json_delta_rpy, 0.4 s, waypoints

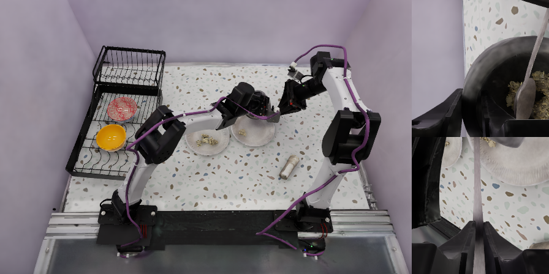R 352 -214 168, 10 62 -78, 6 -78 -62, 10. L 435 -159 146, 56 -74 -36, -53 2 -85, 17. Camera -195 32 942, 49 1 -87, 4 -100 1

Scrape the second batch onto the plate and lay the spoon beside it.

{"right": {"position": {"x": -45.6, "y": -6.0, "z": 2.1}, "rotation": {"roll": -3.5, "pitch": 3.0, "yaw": 1.4}, "grip": 0.00}, "left": {"position": {"x": 8.1, "y": -4.2, "z": 28.3}, "rotation": {"roll": -5.5, "pitch": -4.3, "yaw": 0.5}, "grip": 0.00}}
